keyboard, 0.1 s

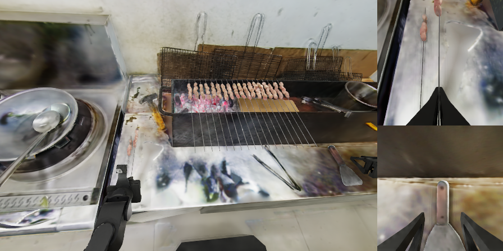R 790 577 247, -6 64 77, 100 0 8, 50. L -178 601 147, -7 71 70, 100 1 8, 2. Camera 667, 6 83 56, 100 -7 0

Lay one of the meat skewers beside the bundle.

L> f2 w1 x2
